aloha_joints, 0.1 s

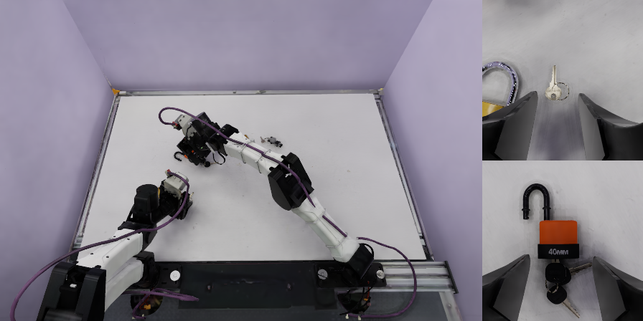R joints 47 154 140 -33 -9 -7, 429 186 41, 35 60 -72, 85 -52 -2, 68. L joints -11 55 6 17 19 10, 243 209 42, 72 -46 -52, -54 -84 1, 43. Camera -156 7 953, 51 1 -86, 0 -100 -2
[-0.189, 0.962, 0.105, 0.288, 0.330, 0.183, 0.49, 0.815, 2.695, 2.446, -0.582, -0.151, -0.129, 0.77]

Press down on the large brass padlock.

[-0.188, 0.964, 0.099, 0.267, 0.309, 0.184, 0.49, 0.813, 2.654, 2.449, -0.602, -0.158, -0.139, 0.79]
